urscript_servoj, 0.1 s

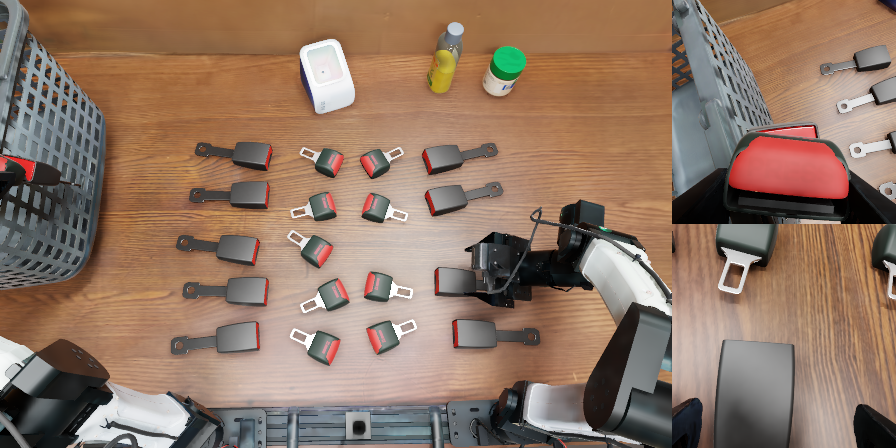R joints -20 90 45 -50 -45 -111, 246 -212 68, 19 68 -71, 98 -10 16, 72. L joints 50 104 128 -92 40 65, 315 452 355, 68 -20 -71, -37 -92 -9, 51. Camera 35 46 888, 35 -3 -94, -4 -100 1
servoj([-0.3476, 1.5746, 0.7788, -0.8781, -0.7892, -1.9377]) # right
rq_move(67) # right
servoj([0.8744, 1.8098, 2.2290, -1.6088, 0.7055, 1.1285]) # left
rq_move(123) # left

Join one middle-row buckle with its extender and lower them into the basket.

servoj([0.8910, 1.8434, 2.2217, -1.5477, 0.6451, 1.1412]) # left
rq_move(178) # left
